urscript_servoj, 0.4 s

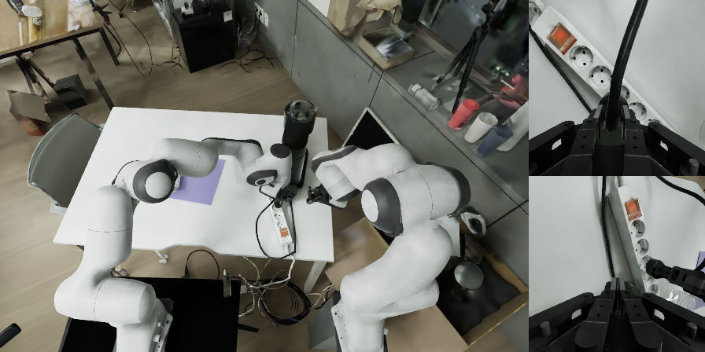R joints 6 8 9 -149 67 152 93, 419 -245 151, 8 48 -87, 12 87 49, 1. L joints -4 54 -47 -96 46 128 95, 449 -116 116, -4 -2 -100, 53 85 -4, 21. Camera -184 -35 1302, 53 -2 -84, -3 -100 0
servoj([0.1078, 0.1344, 0.1601, -2.6080, 1.1657, 2.6475, 1.6199]) # right
rq_move(251) # right
servoj([-0.0639, 0.9457, -0.8173, -1.6756, 0.7958, 2.2387, 1.6538]) # left
rq_move(193) # left

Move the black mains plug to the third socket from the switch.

servoj([0.0984, 0.1355, 0.1562, -2.6085, 1.1090, 2.6377, 1.6479]) # right
rq_move(255) # right
servoj([-0.0871, 0.9286, -0.7652, -1.7155, 0.8220, 2.2872, 1.6080]) # left
rq_move(255) # left
